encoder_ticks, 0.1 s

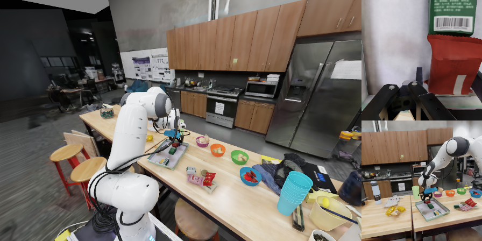R joints 16 30 2 -109 -2 140 12, 599 195 22, -1 0 -100, -12 99 0, 60. Camera -127 -335 701, 75 49 -44, 52 -85 -5
2228,2389,2072,808,2024,3642,2184,60

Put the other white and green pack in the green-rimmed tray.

2227,2384,2073,808,2026,3637,2181,60
